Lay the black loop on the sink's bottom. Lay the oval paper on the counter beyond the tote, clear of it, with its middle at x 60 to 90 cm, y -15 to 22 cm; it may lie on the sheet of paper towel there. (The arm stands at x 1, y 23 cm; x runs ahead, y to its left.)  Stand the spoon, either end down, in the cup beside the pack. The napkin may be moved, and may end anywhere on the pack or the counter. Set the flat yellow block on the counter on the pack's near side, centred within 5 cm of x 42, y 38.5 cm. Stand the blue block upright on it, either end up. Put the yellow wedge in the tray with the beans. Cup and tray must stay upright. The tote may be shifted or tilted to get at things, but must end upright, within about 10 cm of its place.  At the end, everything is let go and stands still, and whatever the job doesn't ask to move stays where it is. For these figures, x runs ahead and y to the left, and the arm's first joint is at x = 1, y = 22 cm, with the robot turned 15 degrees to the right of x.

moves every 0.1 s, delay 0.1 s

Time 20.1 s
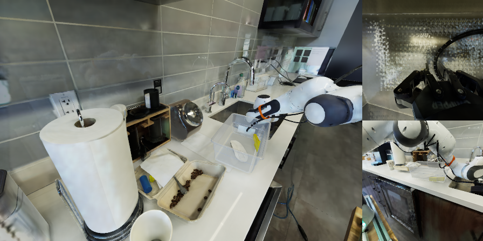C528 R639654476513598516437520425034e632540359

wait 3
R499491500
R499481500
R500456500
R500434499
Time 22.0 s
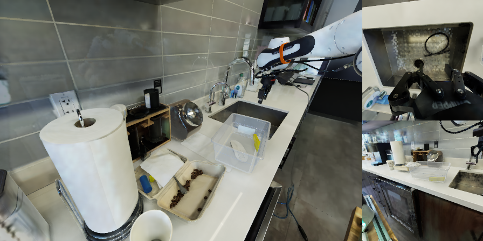C528 R626578464507599512428514432068e631498337

R448497418498523501516
R450498418499524501507
R451498420500524501500
R451496423501524501500
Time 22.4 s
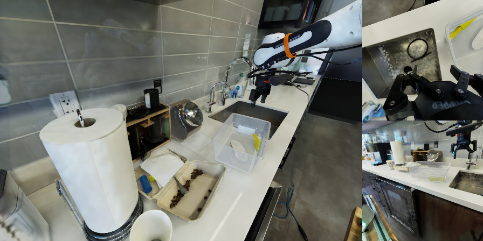C528 R607577439505600504415507448088e629487321

R450495426502524501500
R448495428503524501500
R448495431503524501500
R448495434504523502500
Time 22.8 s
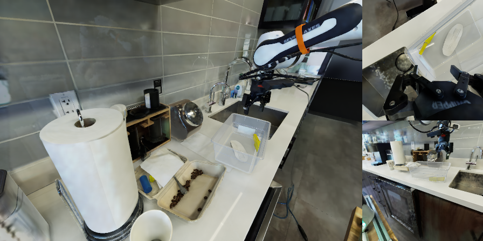C528 R590577413503600497405501468088e631479307

R456501447505521501500
R463508458506518501500
R476527478506514501500
R486545493506510501500
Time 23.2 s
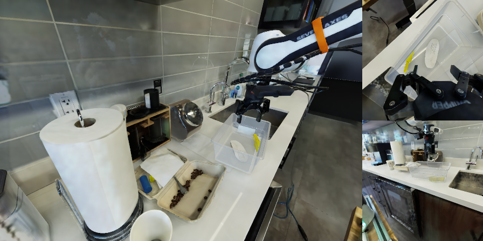C528 R576579391500600495401500486088e635476298

R493559505506507500500
R496566512505505500500
R494555516505504500500
R492543519504504500500
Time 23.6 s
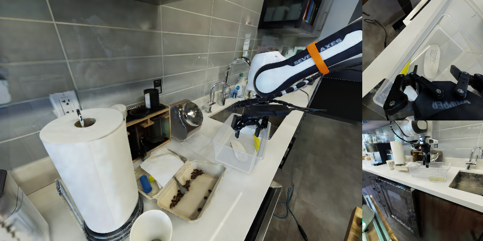C528 R576596386500600496401500490088e633476299

R490524521504504501500
R489509522505504501500
R490501521505503502500
R490498521505503501500
